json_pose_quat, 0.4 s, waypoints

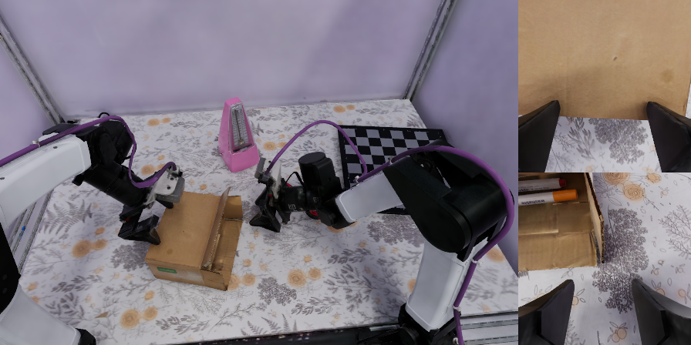R 316 -30 45, 27 88 -39, 96 -29 -1, 57. L 264 171 113, -12 -61 -78, -98 19 0, 83. Camera -125 -4 717, 64 -5 -77, -8 -100 -1
{"right": {"position": [0.316, -0.030, 0.045], "rotation": [0.332, -0.670, -0.494, -0.444], "gripper": 0.057}, "left": {"position": [0.264, 0.171, 0.113], "rotation": [0.255, 0.600, -0.729, 0.210], "gripper": 0.083}}

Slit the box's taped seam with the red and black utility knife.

{"right": {"position": [0.313, -0.028, 0.047], "rotation": [0.342, -0.658, -0.501, -0.447]}, "left": {"position": [0.269, 0.180, 0.103], "rotation": [0.237, 0.596, -0.744, 0.188], "gripper": 0.084}}
